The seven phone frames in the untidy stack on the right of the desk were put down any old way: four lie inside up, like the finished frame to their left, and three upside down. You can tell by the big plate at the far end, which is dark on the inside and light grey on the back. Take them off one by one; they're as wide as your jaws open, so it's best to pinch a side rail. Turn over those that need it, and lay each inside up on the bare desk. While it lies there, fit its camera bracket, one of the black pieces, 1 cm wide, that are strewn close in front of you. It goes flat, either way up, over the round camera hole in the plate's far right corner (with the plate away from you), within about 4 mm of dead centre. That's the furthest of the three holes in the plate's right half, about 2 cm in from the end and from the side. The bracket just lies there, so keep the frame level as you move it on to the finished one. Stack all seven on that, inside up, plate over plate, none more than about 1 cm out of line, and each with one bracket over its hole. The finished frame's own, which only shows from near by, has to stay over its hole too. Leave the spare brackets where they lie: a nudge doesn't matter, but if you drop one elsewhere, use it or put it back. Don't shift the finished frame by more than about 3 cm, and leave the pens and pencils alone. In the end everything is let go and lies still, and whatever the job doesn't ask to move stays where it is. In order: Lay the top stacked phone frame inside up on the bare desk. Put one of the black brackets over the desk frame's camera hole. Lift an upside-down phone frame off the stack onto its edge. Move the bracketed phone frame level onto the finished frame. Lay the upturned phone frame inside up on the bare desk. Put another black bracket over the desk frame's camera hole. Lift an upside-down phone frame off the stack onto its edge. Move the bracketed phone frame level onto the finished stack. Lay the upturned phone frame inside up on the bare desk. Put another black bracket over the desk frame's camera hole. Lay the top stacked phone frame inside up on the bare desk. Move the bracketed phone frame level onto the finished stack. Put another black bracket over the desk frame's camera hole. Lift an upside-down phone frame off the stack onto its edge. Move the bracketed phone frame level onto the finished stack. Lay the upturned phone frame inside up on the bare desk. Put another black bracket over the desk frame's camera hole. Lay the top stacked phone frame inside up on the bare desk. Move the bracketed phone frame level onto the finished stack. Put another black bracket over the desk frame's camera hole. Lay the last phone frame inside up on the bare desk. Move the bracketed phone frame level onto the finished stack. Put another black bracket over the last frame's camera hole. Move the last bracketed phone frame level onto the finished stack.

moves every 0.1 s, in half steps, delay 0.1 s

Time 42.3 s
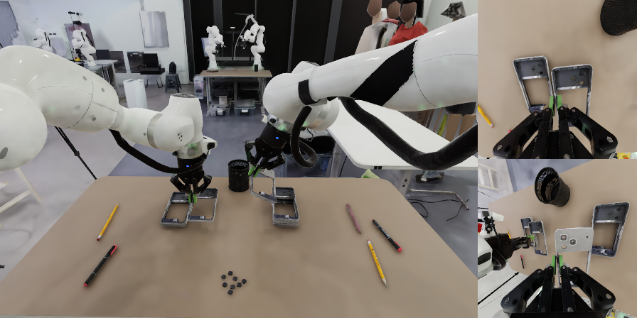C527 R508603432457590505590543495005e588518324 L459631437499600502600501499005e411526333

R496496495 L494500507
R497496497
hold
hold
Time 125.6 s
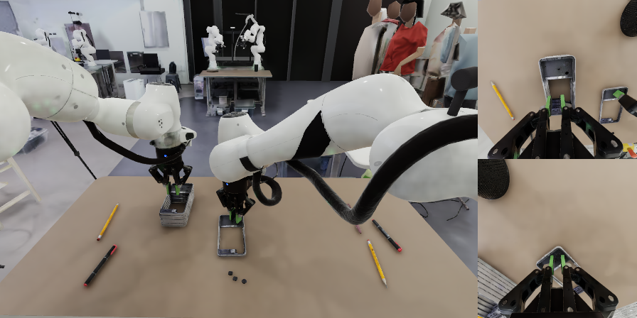C527 R496638425500600500582500442013e569533334 L449625435499600500600501500018e410522327

R577426483498500501537 L591524438502496499500
R616446476498500501535 L591524438502494499500
R624464475501500502527 L592524440
R620476472501500502519 L587522442502496499500
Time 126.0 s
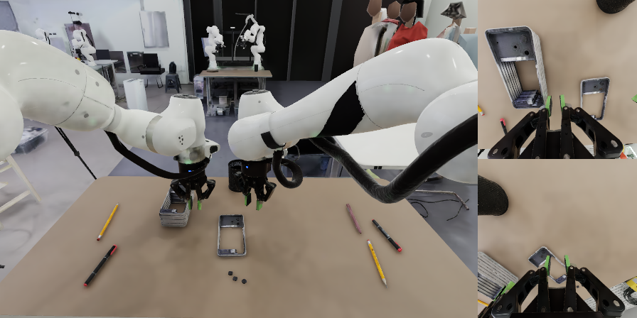C527 R516625421501600500582499442039e577522325 L469630421499600501600501502018e414520323

R617474473501500502511 L579520450
R587476479 L553516465
R560484484 L539512475503496501500
R530494490 L521506489
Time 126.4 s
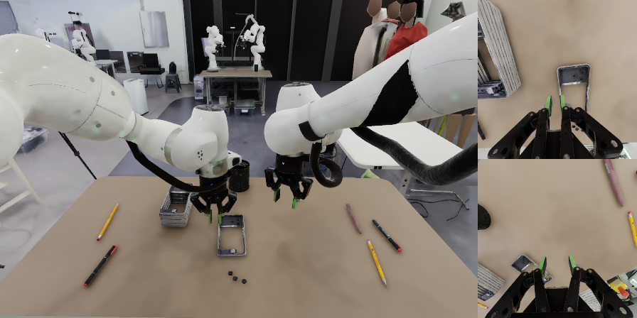C527 R535621417500600500581500442051e585514317 L481633413500600501600500504018e418520321

R522494495 L515506494
R509498496 L506502500
R504500498 L503502503
L502502504
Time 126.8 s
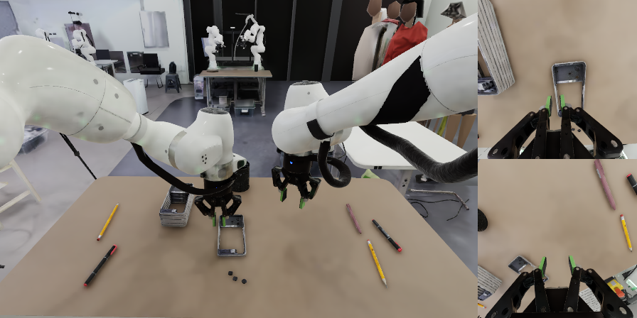C527 R538620417500600500582500442051e586513315 L483634411500600502600500505018e418520321

L502502504
L502502504
hold
hold
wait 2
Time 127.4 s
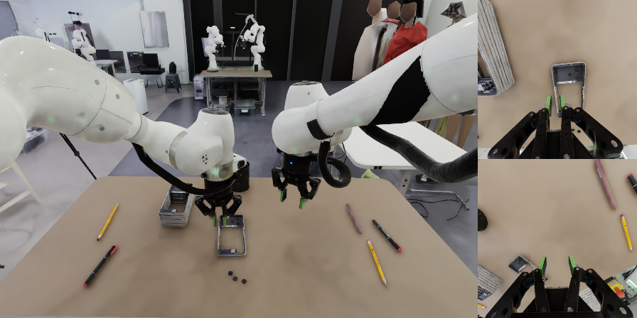C527 R538620417500600500582500442051e586513314 L483634411500600502600500505018e419520321

hold
L498518501
L494534502499502498500
L496538502
L498526501
L501510497
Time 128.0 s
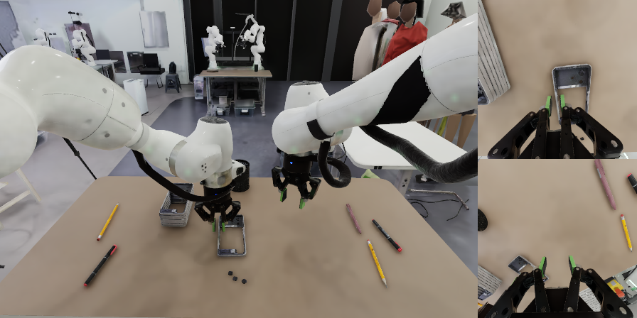C527 R538620417500600500582500442051e586513314 L483640412500600502600500505018e419522323

L501510497
L499508498500500500482
L500504500500500500482
L500498500500500500485
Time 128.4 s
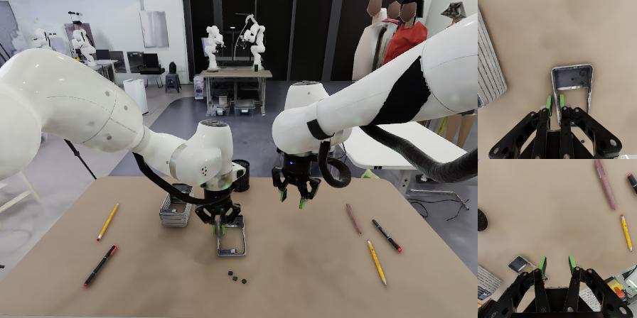C527 R538620417500600500582500442051e586513314 L483642412500600502600500504011e420522324

L500498500500500500493
L499482498500500500495
L499466498500500500495
L499456498498500501495
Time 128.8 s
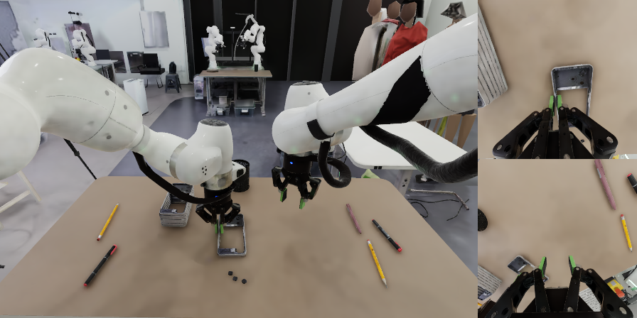C527 R538620417500600500582500442051e586513314 L483640412500600502600500504005e420522323

L499462498
L501478497
L501486497
L500492496
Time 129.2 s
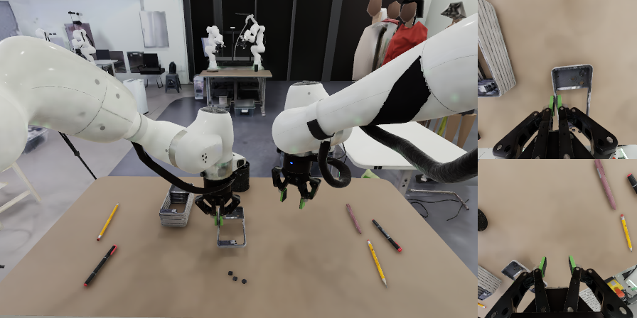C527 R538620417500600500582500442051e586513314 L483634412499600502600500505005e419520321

L501496497
L501498497
L501498497
hold
hold
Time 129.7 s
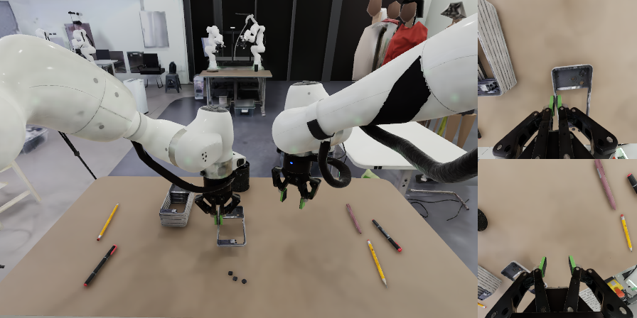C527 R538620417500600500582500442051e586513314 L483633412500600502600500504005e418520321

hold
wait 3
L483494516
L466486533500502500495
L440474564500504500495
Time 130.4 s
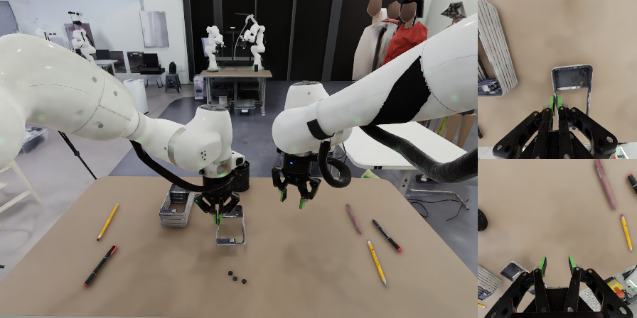C527 R538620417500600500582500442051e586513314 L481632413500600502600500504005e418520322

L429468579501506502495
L425468585
L430470581499504503495
L448478563
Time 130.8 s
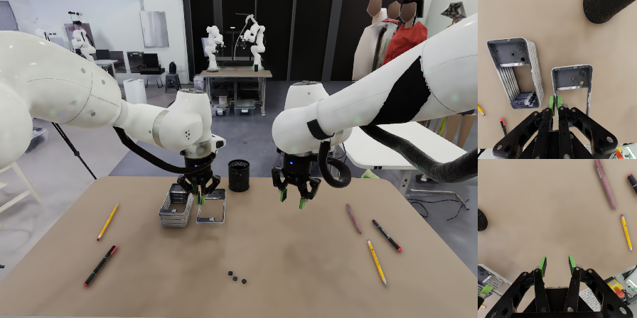C527 R538620417500600500582500442051e586513314 L464625431499600502600501500005e414522326

L462484548498504501495
L481492527
L488494518
L494498507
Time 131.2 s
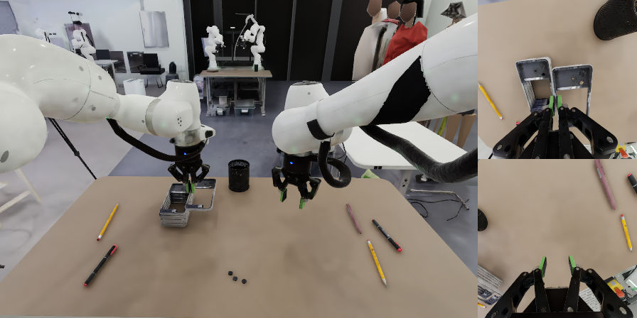C527 R538620417500600500582500442051e586513314 L458622438499600501600501499005e413524330

hold
hold
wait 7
L480500504
L458500509
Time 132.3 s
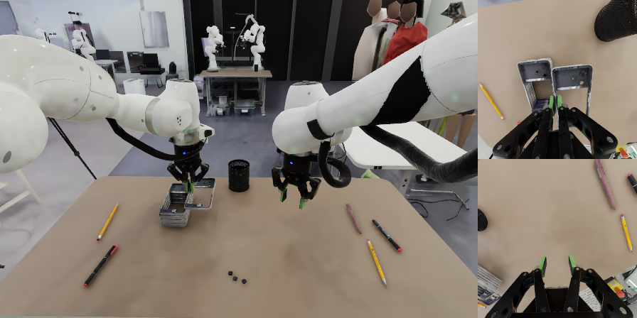C527 R538620417500600500582500442051e586513314 L457622438498600501600502499005e413525330

L424500514
L409498516
L422508511
L445518508
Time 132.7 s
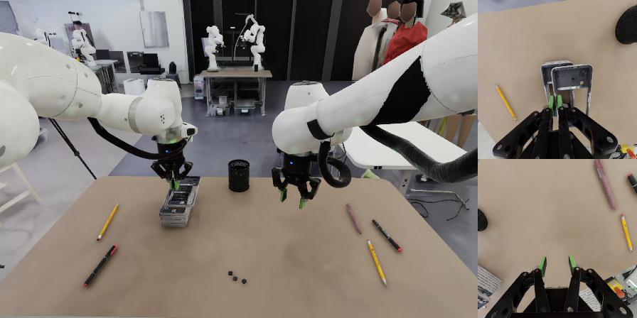C527 R538620417500600500582500442051e586513314 L442622442498600501600502499005e409524330

L477526501
L490524502
L500518500
L502514499
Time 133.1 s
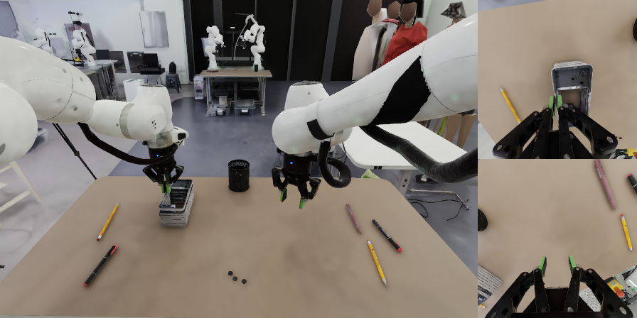C527 R538620417500600500582500442051e586513314 L437627443499600501600501499005e408524331

L501508497
L499504498
L500502500501500502514
L500500500499500503513
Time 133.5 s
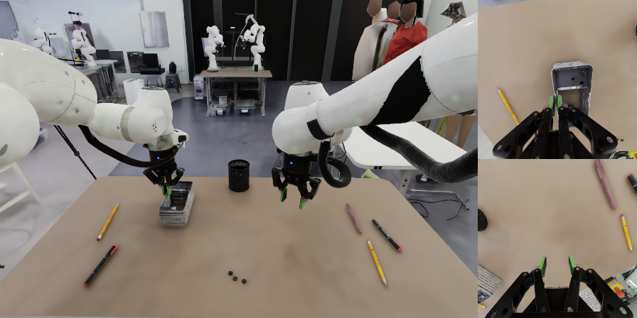C527 R538620417500600500582500442051e586513314 L437628443499600501600501499005e408524331

L500500500499500503512
hold
L497476499
L500454496
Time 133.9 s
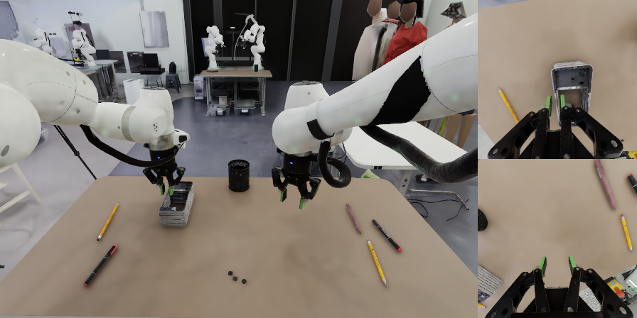C527 R538620416500600500582500442051e586513314 L437628443498600501600502499018e408524331

L505434470500500500532
L510434446500500500532
L513458438500500500530
L510476446500500500521
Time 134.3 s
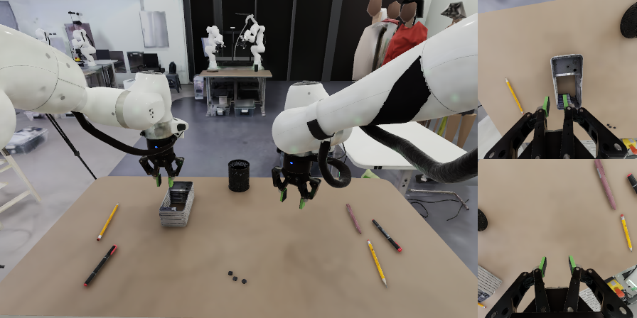C527 R538620417500600500582500442051e586513314 L438616436498600502600502499032e407519324

L506496467498500501513
L504498479500500500505
L503496492
L500498496
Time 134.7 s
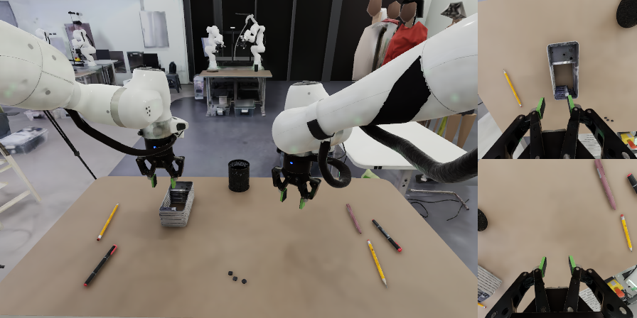C527 R538620416500600500582500442051e586513314 L439614430498600501600502499050e406516319

hold
hold
hold
hold
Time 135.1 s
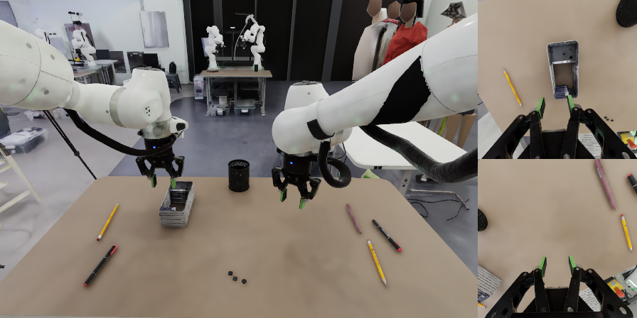C527 R538620416500600500582500442051e586513314 L439613430498600501600502499050e406515318

hold
hold
hold
hold
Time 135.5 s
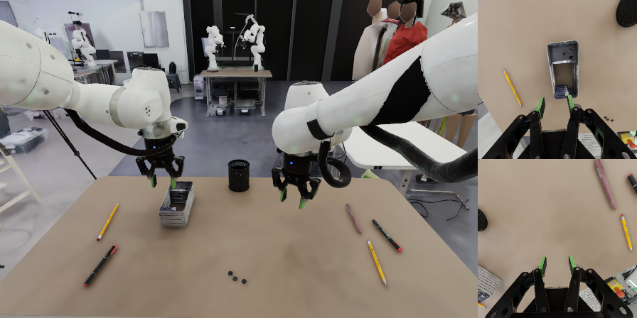C527 R538620416500600500582500442051e586513314 L439614430498600501600502499050e406515318

hold
hold
hold
hold
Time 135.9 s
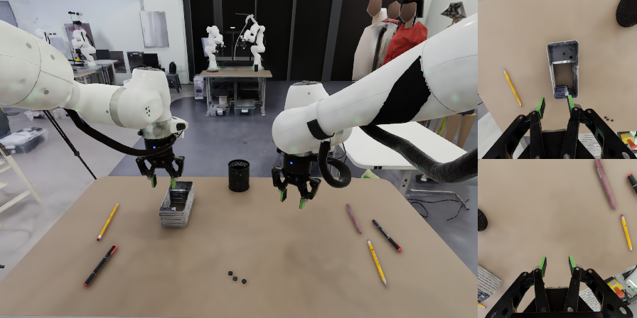C527 R538620416500600500582500442051e586513314 L439614430498600501600502499050e406515318

done
